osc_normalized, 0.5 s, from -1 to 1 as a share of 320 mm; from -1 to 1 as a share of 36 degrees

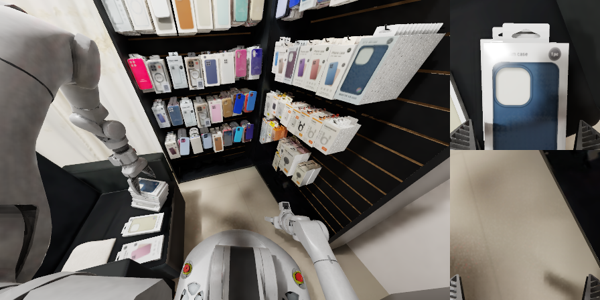R 420 -229 -168, 48 0 -88, -1 -100 -1, 119. L 433 497 133, 0 -1 -100, 99 -15 0, 101. Base. Head 4 39. Camera 38 28 683, 78 8 -62, 6 -100 -5

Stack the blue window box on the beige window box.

[0.000, 0.000, 0.000, 0.000, 0.000, 0.000, -0.98, -0.001, 0.007, -0.022, 0.005, 0.000, 0.003, -0.71, 0.000, 0.000, 0.000, 0.000, 0.000]
